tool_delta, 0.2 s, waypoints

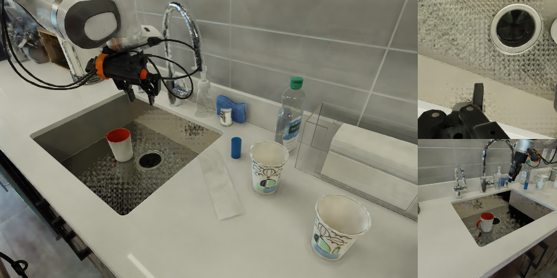R -217 358 657, -3 98 21, -97 -8 24, 60. Camera 498, -3 62 79, 100 5 0

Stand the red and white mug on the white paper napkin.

R494523531501503506501
